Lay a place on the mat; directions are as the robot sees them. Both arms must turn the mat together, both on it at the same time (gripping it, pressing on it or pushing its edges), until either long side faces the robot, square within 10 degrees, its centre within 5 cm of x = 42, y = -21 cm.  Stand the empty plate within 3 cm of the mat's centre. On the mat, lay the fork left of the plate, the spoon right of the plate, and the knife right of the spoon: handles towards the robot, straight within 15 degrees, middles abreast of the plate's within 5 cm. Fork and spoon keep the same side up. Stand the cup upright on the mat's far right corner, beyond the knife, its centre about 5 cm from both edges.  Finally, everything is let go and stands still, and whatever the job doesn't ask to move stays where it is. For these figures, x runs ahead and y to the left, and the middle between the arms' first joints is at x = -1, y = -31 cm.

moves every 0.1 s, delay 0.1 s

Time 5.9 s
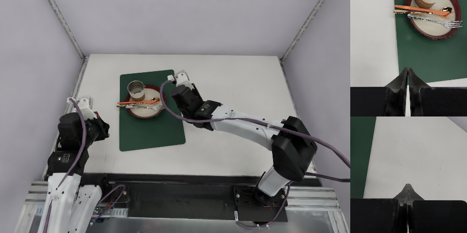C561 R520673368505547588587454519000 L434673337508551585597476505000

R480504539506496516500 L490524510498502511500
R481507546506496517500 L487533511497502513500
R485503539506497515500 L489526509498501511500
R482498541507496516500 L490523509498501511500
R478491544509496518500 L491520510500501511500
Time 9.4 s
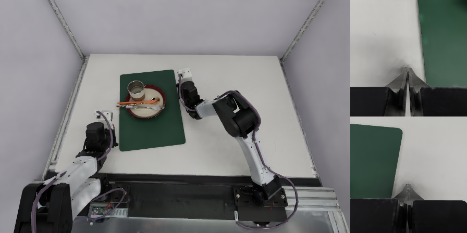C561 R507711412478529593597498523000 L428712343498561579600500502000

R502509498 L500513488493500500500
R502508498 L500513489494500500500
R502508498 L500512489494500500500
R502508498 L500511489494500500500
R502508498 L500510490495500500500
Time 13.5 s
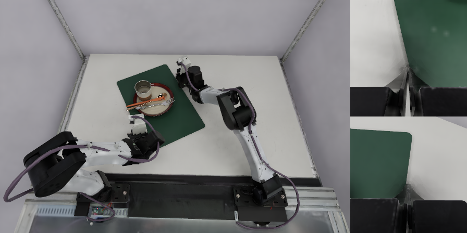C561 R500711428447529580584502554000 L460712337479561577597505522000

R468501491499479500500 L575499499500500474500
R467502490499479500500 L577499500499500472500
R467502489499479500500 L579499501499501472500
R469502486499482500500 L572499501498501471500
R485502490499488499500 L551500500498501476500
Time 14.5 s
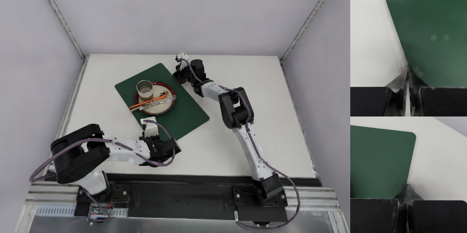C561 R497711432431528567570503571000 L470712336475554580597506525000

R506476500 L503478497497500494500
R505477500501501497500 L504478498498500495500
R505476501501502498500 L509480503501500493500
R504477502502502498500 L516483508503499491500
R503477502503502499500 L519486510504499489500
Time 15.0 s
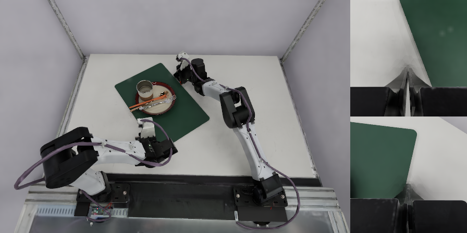C561 R497711432431531565569504572000 L466710332474559576596511524000

R503477503504502499500 L521485512505499489500
R503476503504502499500 L523484513506499488500
R503478503504501499500 L522484513506499488500
R502478504505501500500 L520486512506499489500
R500479505506501501500 L514491509504499492500
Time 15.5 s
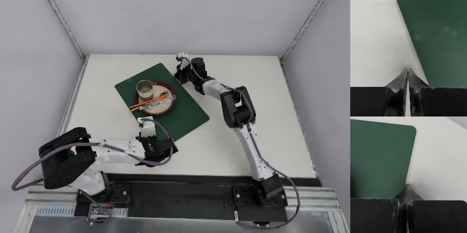C561 R499711431432534565570504571000 L468708333476560577597508524000

R499479506507501502500 L507496505502499496500
R497479506507500502500 L502499502
R496479506507500503500
R496480506507499503500
R495480505506499503500 L498502500
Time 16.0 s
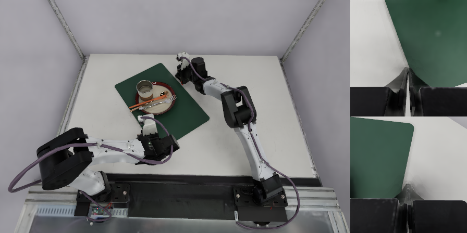C561 R500711431433535566571503570000 L471706335480559578597501524000

R496482504505499503500 L499502500
R496487503504499502500 L499501500
R497492502 L499502499
R498498500
R499502499 L499502499
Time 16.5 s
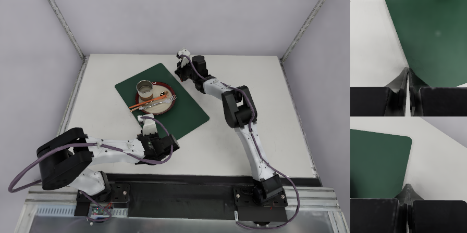C561 R499706433433530568571500570000 L471706335479559578597501525000

R499502499
R499502499
R499502499
R499502499
R499502499
R499502499
R499502499
R499502499
R499487499 L499485500
R499472499 L499470500
R503468493499503500500 L495463512501505500500
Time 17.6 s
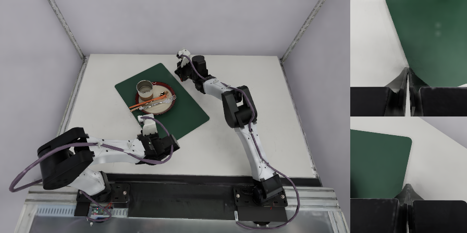C561 R499706432433530568571501570000 L471706335479559578597502525000

R506464487500507500500 L490461523502510499500
R507470487500507500500 L485473523501511501500
R510482482499511500500 L485481526500515503500
R509491480498513500500 L488487527498520504500
R510500475496514500500 L489488531499521504500
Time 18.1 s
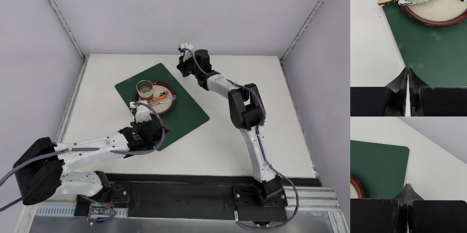C561 R502693430436529571574499568000 L468693342484557581598497522000

R512496472497517501500 L491485536500523502500
R515487472499519502500 L495486538502526501500
R517484474500519502500 L497489536502525501500
R518484473501520502500 L498490538503526500500
R519488472501521502500 L499492540504527499500
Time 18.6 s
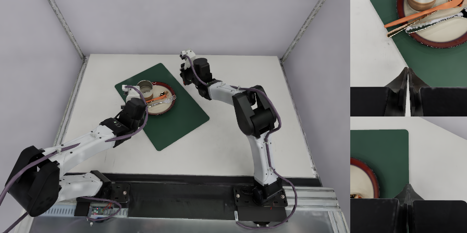C561 R506693417448535578583500556000 L459690356494560580600500507000

R521496468499522501500 L499492544504527499500
R522501467499523501500 L500489548506528498500
R523502467499523501500 L503482552509529497500
R524502467499524502500 L502480553510529496500
R521502477500520502500 L506480541510524497500
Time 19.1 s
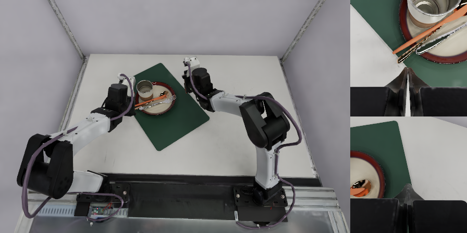C561 R512689402466536587593500536000 L451693371512564576599499485000

R521501477500520502500 L505481540510524498500
R522503474500520501500 L504482540510524498500
R525506467499522500500 L497482548510525498500
R520506473499518500500 L496484539509520498500
R522506471498520500500 L498484537509522498500
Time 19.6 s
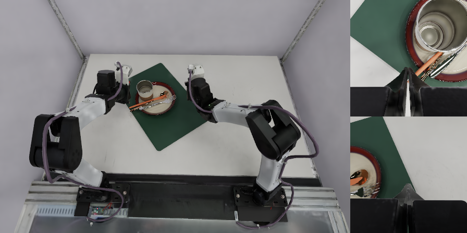C561 R517687391482535592598500519000 L446692386528562574594497467000

R527510467497522500500 L500485536508523498500
R530514461496523498500 L497487539508523498500
R531515456495524498500 L494490537507522499500
R532514455495525497500 L495492531505523499500
R534516457495525497500 L498491528505522499500
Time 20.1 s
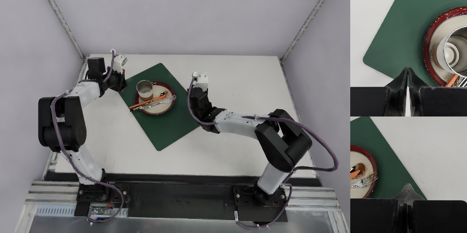C561 R522684379498535594600503500000 L441691401541558570587497451000

R536519455495526496500 L498491526505521498500
R539521453494527495500 L497493523504520498500
R539523455494526494500 L498494520504519498500
R539531456495524493500 L498495520504518498500
R538538459496523492500 L498495518503518497500
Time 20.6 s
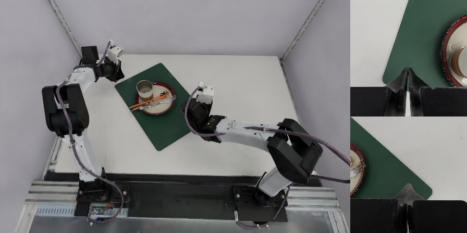C561 R527685365518539590597506478000 L437690414552557564578498437000

R536539464497520491500 L499495515503516497500
R532546471498515491500 L498497516503517497500
R530555477498511490500 L497501515503517497500
R528556482498508489500 L496510520503516497500
R522550487499506490500 L495521520502514497500
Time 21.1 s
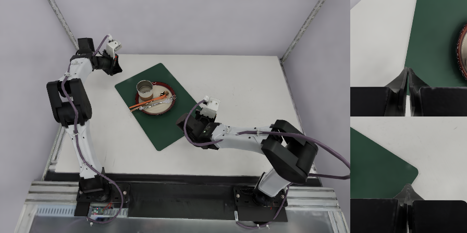C561 R533697354531543585593505464000 L433691424560556557569499428000

R515531493502505493500 L499519510501511496500
R512518496503504494500 L501524505501509496500
R512511497503504493500 L503523502502508496500
R514509496502504492500 L503513505505507496500
R515510495502504491500 L503513507506506496500
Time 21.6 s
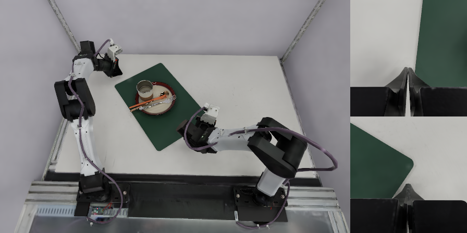C561 R534704353532544584592505462000 L431703428564558551565495424000

R515511494501503491500 L502510508507506497500
R514510495501503491500 L502506508508506497500
R512511496501502493500 L502506506508506497500
R507509499501502496500 L503505505508505497500
R504510499 L503503505508505497500
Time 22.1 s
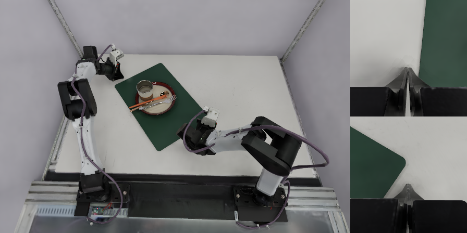C561 R537708352537540584592499460000 L430710429564558551565495424000

R500507500 L504503502506505496500
R499506501 L504504501505505496500
R499506501 L504506500504505496500
R499508501 L504509498504505496500
R500509500 L505511498503505496500
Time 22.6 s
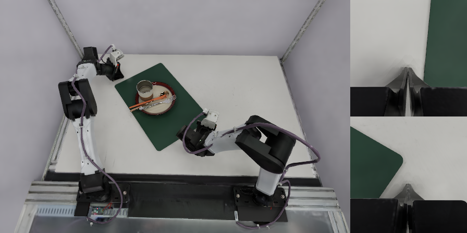C561 R538711352538540583591498459000 L430711431564557552564498424000

R499507500 L504510497503505496500
R499506499 L504509496502505497500
R500506498 L504510495501505497500
R500506498 L504510495501505497500
R500507498497499501500 L504509495501504497500
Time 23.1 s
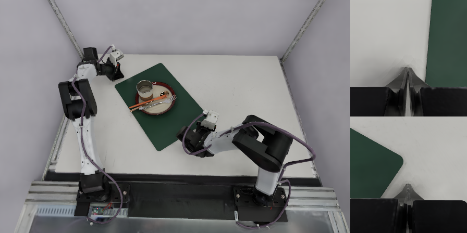C561 R538711352539537584591499458000 L430712431564555553564499423000

R500507498497499500500 L504510495501504497500
R500506498497499500500 L504510495500504497500
R500506498497499500500 L504509495499503498500
R500506498497498500500 L504509495
R499506498497498500500 L504509495
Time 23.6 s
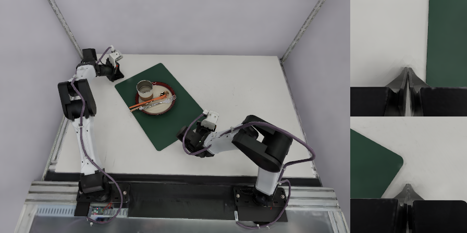C561 R538711353539537584591499458000 L430711431568551553561500421000

R499506498497498500500 L503509495497500500500
R499506497496498500500 L503509495497499500500
R499506497496499500500 L501509495496499500500
R499506497496499500500 L499509496496498501500
R499505497497499500500 L499508496496498502500
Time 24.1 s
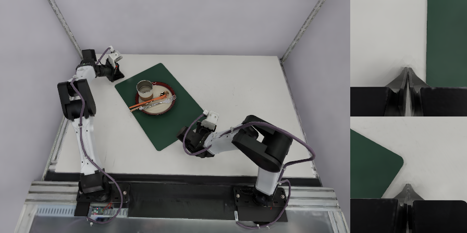C561 R538711353539537585591500458000 L431711431570549553560501420000

R500505497497499500500 L499508496496498502500
R500505498497499500500 L499508496496498502500
R500505498497499500500 L499508497496498502500
R499505498497499500500 L499508496496498502500
R499505497497499500500 L499508497496498502500
R498504498497499500500 L499508496496498502500
R499504498 L499508496496498502500
R499504498497499500500 L499508496496498502500
R499504498 L499508496496498502500
R495504503 L504510489493498501500
R492503509498499501500 L509513482491498501500
R488502514 L513515476489498500500
R485502519498499502500 L517517469485498500500
R487500519499500504500 L516520467482498499500
R489497517501500505500 L515524465479498499500
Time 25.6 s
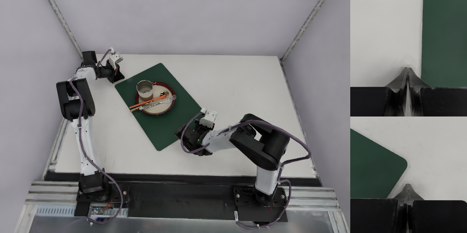C561 R537711355540536584591497459000 L432711429569549553560503420000

R492496516503500506500 L514525462476498499500
R493494517504500506500 L514526457474499499500
R495493521505499507500 L512525451474499498500
R497492524506499506500 L510524447475499497500
R501492526507498505500 L505524444477498497500
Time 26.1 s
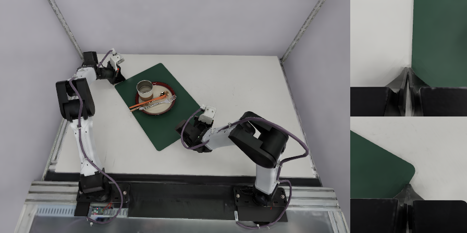C561 R535711359538537585591501459000 L433711426569551551560499420000

R500492529508497505500 L504522440477498496500
R499492531508495506500 L503522438477498494500
R496492531508493505500 L503521438478498494500
R500500500500500500500 L500500500500500500500
R500500500 L500500500
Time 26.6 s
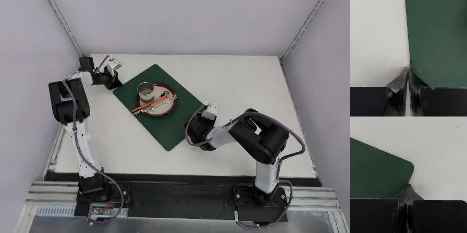C561 R540711364538535586592499460000 L430712417567553552561500421000

R497501496 L504500508
R499500498 L504502503
R499500498 L504501503
R498500498 L504502503
R498500498498499499500 L506505500495499501500
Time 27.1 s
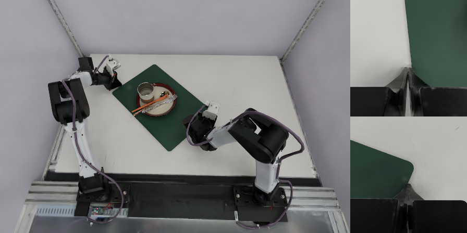C561 R540711365538534586591501459000 L429712417568553552561500421000

R497501497497498499500 L508508496492498501500
R497502497496497499500 L509512493490498501500
R496502497496496499500 L511515490488497501500
R495500499497497500500 L512517485486498500500
R495498502499497501500 L514519480483498499500
R493496506500496503500 L516520474482499497500
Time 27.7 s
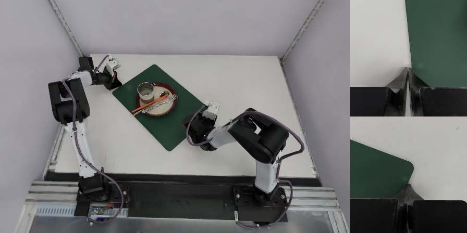C561 R540711365538534586592501460000 L429712417567553551561499421000

R492494509501496504500 L518521467480499496500
R491493514503494505500 L517522460479498495500
R491492518505493507500 L517523453478497495500
R492492523506492507500 L514523449478494495500
R492492526506492506500 L512522445478491494500
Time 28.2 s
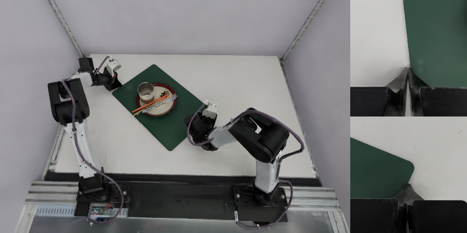C561 R540711366536534587593498463000 L429712416567553552561500421000

R491491527506491506500 L511521444478489493500
R489491527505489506500 L511521443477488492500
R487491527504487506500 L511521444477488491500
R485492527504486506500 L512523444477488491500
R483492527504485506500 L512523444477488491500
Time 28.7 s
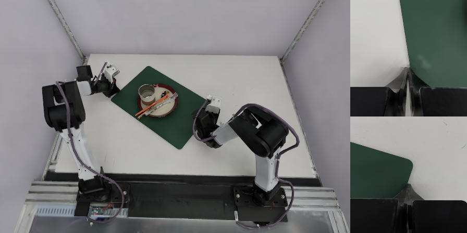C561 R544711374531532589595498468000 L427712407559554560570502429000

R482492526504485506500 L512521445478488491500
R481492526504484505500 L513521446478488491500
R480492526503484505500 L513521446479488491500
R478492527503483505500 L514521446479488490500
R477492527503483504500 L514521446479489490500
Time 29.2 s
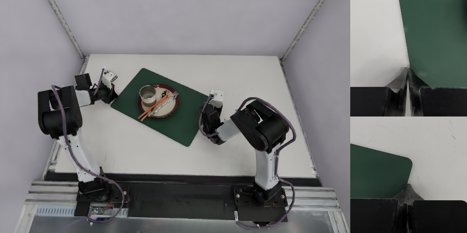C561 R546711381522532592597499477000 L426712398551554567579502438000

R476492528503482504500 L515521446479489490500
R474491528503482504500 L515522447480489490500
R473492528502482504500 L516522447480489490500
R472492527502482503500 L517521447481489490500
R471492527502481503500 L517521448481489490500
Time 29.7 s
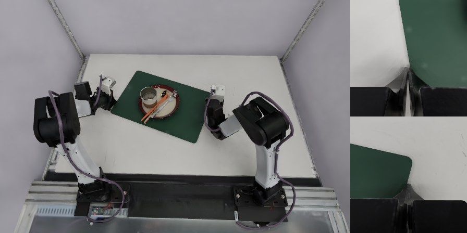C561 R546711389511531594599500488000 L425712389542554573586501449000

R470492526502481503500 L518521449482489491500
R470492525502480503500 L520521449482489491500
R469492524502481503500 L521521450482490491500
R469493523502481503500 L522520451483490491500
R468493523502481503500 L523521452483491490500
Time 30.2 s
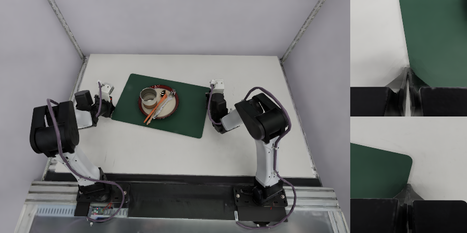C561 R544711397498531595600500502000 L424712380531554578593501462000

R467493522501480503500 L524522452483491490500
R466493521501480503500 L525521453483492490500
R466493520501480502500 L526521454484492491500
R465493519501481502500 L526520454484492491500
R464493518501481502500 L527519455485492490500
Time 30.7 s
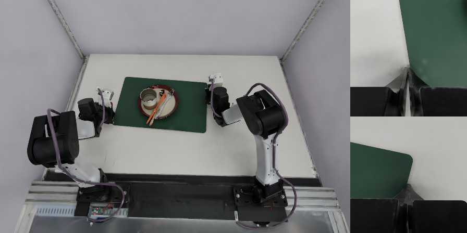C561 R542711404486530594599500514000 L425712373521554581597501474000

R463493517500480502500 L527519456486492490500
R479496510499486501500 L516514472490493492500
R492498503499492500500 L507510486493494495500
R502500497499497499500 L500508497495495496500
R508501496499501498500 L496505501496495498500
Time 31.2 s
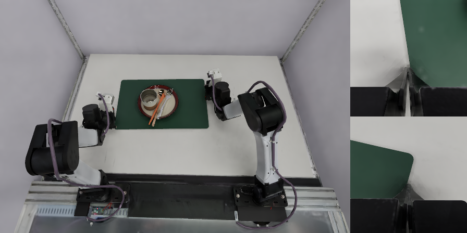C561 R539711410474530592596500527000 L426712367511555583599501486000

R510502496498502497500 L495504502497495499500
R509497496498503497500 L496505500496496499500
R509493497498504497500 L497505499496496499500
R508490496498504497500 L497505498495497499500
R509487497498504497500 L497505498495497499500
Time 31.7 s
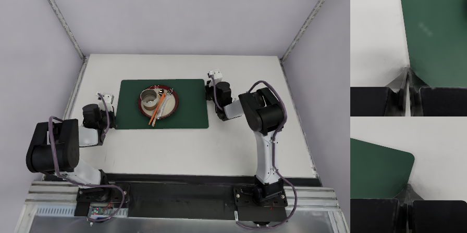C561 R539711409472530591596500529000 L426712368511553584599500487000

R509484498499505498500 L497505497495497499500
R509481500500505498500 L497505497495497499500
R509478501501505498500 L497505497495497499500
R509478502502505498500 L498505497495497499500
R509478503503506499500 L498505497495497499500
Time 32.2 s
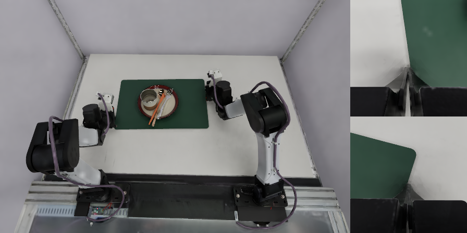C561 R539711408471535589595500531000 L426712368511553584599500487000

R509478504504506499500 L498505497495497499500
R509477505505506499500 L497505497495497499500
R509477505505506499500 L497505497495497499500
R509477505505506499500 L497505497495497499500
R508478506505505499500 L497505497495497499500
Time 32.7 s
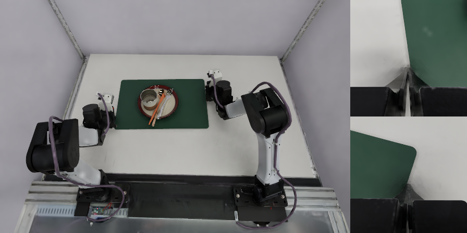C561 R540711407471536589595500531000 L426712368511553584599500487000

R507478509506505500500 L498505497495497499500
R504479510507504500500 L498505497495497499500
R502480509507503501500 L498505497495497499500
R500483508506501501500 L497505497495497499500
R499486507505500501500 L497505497495497499500
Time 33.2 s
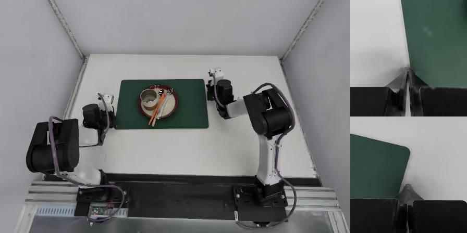C561 R542709407476537590596498526000 L426712368511553584599500487000

R498489506504500501500 L497505497495497499500
R497492505504500501500 L497505497495497499500
R498494504 L498505497495497499500
R498495504 L498505497495497499500
R498498503 L498505497495497499500
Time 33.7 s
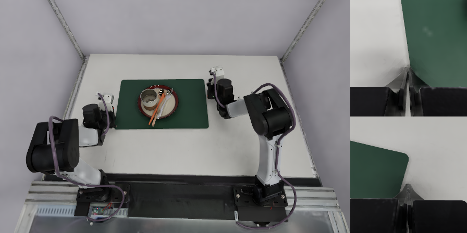C561 R542707408476533591597498526000 L426712368511553584599500487000

R498500501 L497505497495497499500
L497505497495497499500
L497505497495497499500
L497505497495497499500
L498505497495497499500
L498505497495497499500
L498505497495497499500
L497505497495497499500
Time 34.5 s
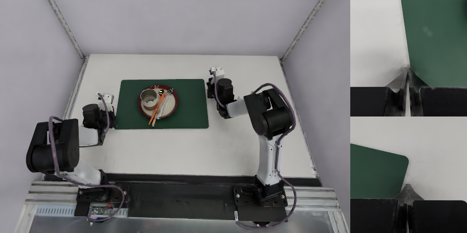C561 R542705409476532592597498526000 L426712368511553584599500487000

R500502500 L497505497495497499500
R500503500 L497505497495497499500
R500503500 L497505497495497499500
R501503499 L498505497495497499500
R501503499 L498505497495497499500
R501503499 L498505497495497499500
R497489498 L497499497495497499500
R493474497 L497493497495497499500
R491468496 L497490497495497499500
R483448494497498500540 L497476497496497499500
R477435493495498500540 L497461499498497499500
R470445488492497499540 L501455503497496500540
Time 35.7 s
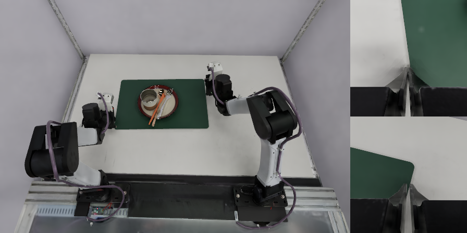C561 R538697408475533591596498527023 L426712365511559580599499487000

R465461483489497499540 L505449512500496500540
R464484477486498498540 L509447519502495500537
R478506479485500497530 L506455518504495500506
R479513479485500497508 L505455517504494500500
R477511481486501498500 L505450518505493500500
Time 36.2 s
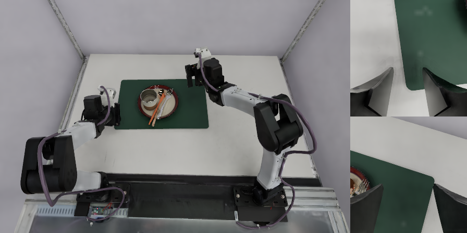C561 R522680405469537588594498534084 L429706363510569572599498488044

R467506482487500498500 L509442522506493500500
R473506486490500499500 L507443524509494500500
R471514484489500498500 L507444521508493499500
R473524483486501497500 L506447518506493499500
R468524482485501496500 L509443519506493499500
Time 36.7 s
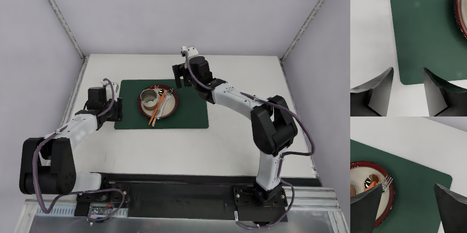C561 R509677400467544584593500537085 L433700364506575566600499491044

R475520485488501497500 L507447520508494499500
R473518482488500497500 L506451518508494499500
R473518483487501497500 L505456515506493499500
R468518484487501497500 L507454517506493499500
R476518486488501497500 L506456519508494499500
